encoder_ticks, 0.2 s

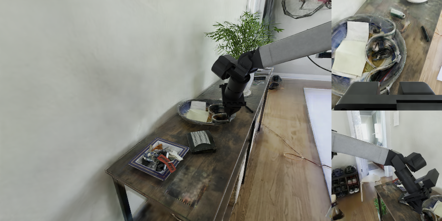R joints -16 115 93 -39 28 41, 437 -177 81, 29 -56 -77, -90 -44 -1, 5. Camera 299 437 393, 53 -73 -43, -83 -56 -7
1871,3360,3112,1601,2363,2519,5

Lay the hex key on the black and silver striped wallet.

1927,3387,3158,1568,2379,2539,0
